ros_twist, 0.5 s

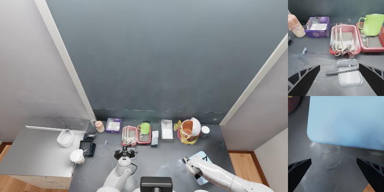R 270 -280 144, 19 -14 -97, -81 -58 -8, 89. L 386 203 150, 69 12 -72, 9 -99 -9, 89. Camera -61 47 1329, 65 2 -76, 3 -100 1

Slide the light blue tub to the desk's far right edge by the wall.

right_twist: {linear: {x: -0.011, y: -0.022, z: -0.054}, angular: {x: -0.12, y: -0.02, z: -0.08}}
right_gripper: {position: 0.089}
left_twist: {linear: {x: 0.000, y: 0.000, z: 0.000}, angular: {x: 0.00, y: 0.00, z: 0.00}}
left_gripper: {position: 0.090}
